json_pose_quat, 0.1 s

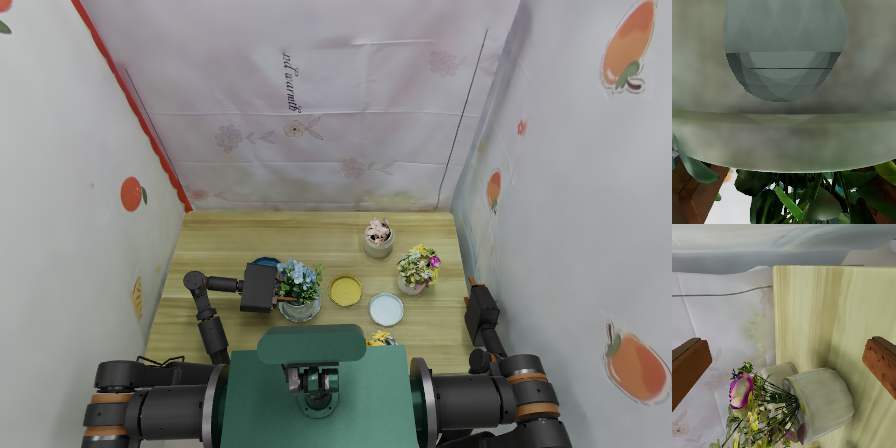R 349 -428 118, 92 0 -39, -39 2 -92, 72. L 373 98 108, -4 -97 -23, 100 -4 0, 46. Camera -141 -43 1209, 57 0 -83, -3 -100 -2
{"right": {"position": [0.349, -0.428, 0.118], "rotation": [0.395, -0.583, 0.594, -0.389], "gripper": 0.072}, "left": {"position": [0.373, 0.098, 0.108], "rotation": [0.428, 0.565, 0.543, -0.450], "gripper": 0.046}}

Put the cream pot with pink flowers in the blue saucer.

{"right": {"position": [0.348, -0.429, 0.117], "rotation": [0.394, -0.583, 0.594, -0.390]}, "left": {"position": [0.374, 0.111, 0.112], "rotation": [0.429, 0.567, 0.542, -0.448], "gripper": 0.045}}
